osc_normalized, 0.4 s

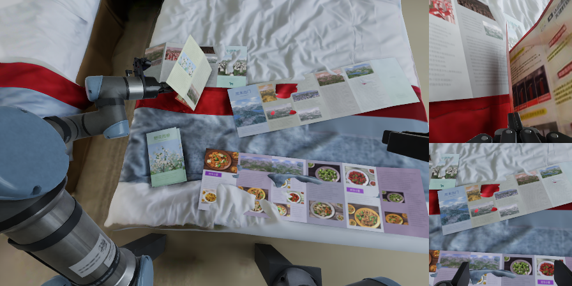R 381 -359 429, 48 -1 -88, 2 -100 2, 88. L 679 128 67, 41 -73 -55, -23 -67 71, 2. Camera 256 -61 738, 29 6 -96, 8 -100 -4

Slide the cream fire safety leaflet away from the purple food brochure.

[0.290, 0.087, -0.341, 0.058, 0.047, 0.000, -0.57, 0.203, 0.034, 0.053, 0.002, 0.004, 0.057, 1.00]
